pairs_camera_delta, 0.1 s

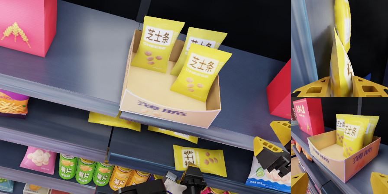R 280 83 753, -66 -67 34, 71 -41 57, 69. L 149 242 1112, 2 -71 71, 27 -68 -69, 21. Camera 984, 24 -60 -76

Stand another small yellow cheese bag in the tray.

R: position x=+0 y=+0 z=+0 grip=+1 | L: position x=+0 y=+0 z=-2 rotation rx=+0.3 ry=+0.8 rz=-0.5 grip=-5
